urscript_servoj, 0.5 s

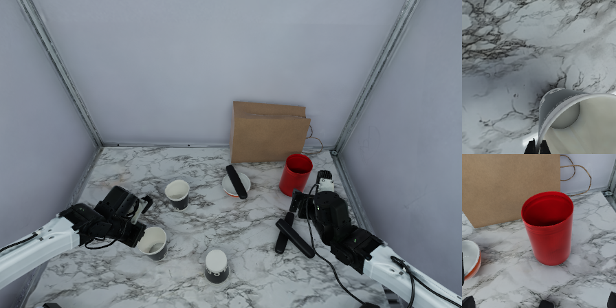R joints 32 63 41 -8 29 23, 335 -292 222, 91 -2 -42, -8 -99 -12, 94. L joints -31 78 54 -45 3 -7, 253 237 115, 30 -23 -93, -43 -90 9, 5. Camera -88 -29 853, 68 -2 -73, -1 -100 2
servoj([0.5501, 1.0982, 0.7207, -0.1330, 0.5079, 0.3982]) # right
rq_move(0) # right
servoj([-0.5328, 1.3567, 0.9349, -0.7772, 0.0589, -0.1265]) # left
rq_move(242) # left

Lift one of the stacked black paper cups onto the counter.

servoj([0.7641, 1.1321, 0.8896, -0.5580, 0.4816, 0.4183]) # right
servoj([-0.5328, 1.3567, 0.9348, -0.7772, 0.0589, -0.1250]) # left
rq_move(178) # left
